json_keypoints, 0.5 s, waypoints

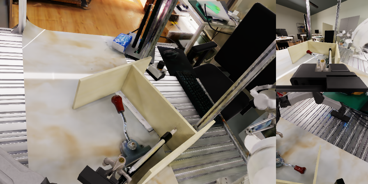R 547 -290 163, 75 66 -1, 66 -75 0, 6. Camera 325 -509 765, 45 57 -68, 89 -30 34
{"arm": {"points": [456.9, -369.0, 164.9, 539.0, -280.5, 163.2, 555.8, -299.9, 163.2]}}

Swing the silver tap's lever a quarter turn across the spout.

{"arm": {"points": [458.0, -366.7, 164.5, 543.1, -281.5, 162.9, 556.1, -296.8, 162.7]}}
